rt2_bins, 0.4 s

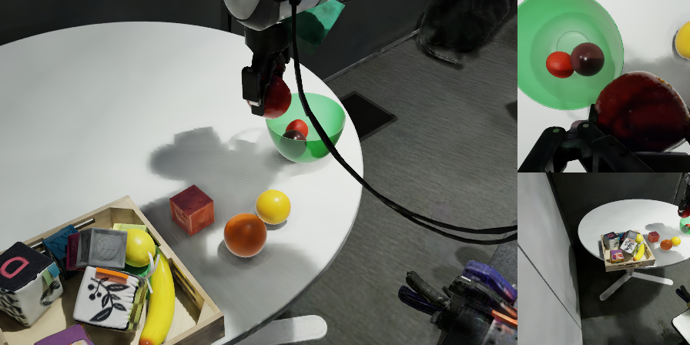R 627 -224 163, -1 -1 -100, -18 98 -1, 74. Camera 121 525 824, 42 -60 -68, -82 -57 0

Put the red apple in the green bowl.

0 105 73 108 128 129 152 156
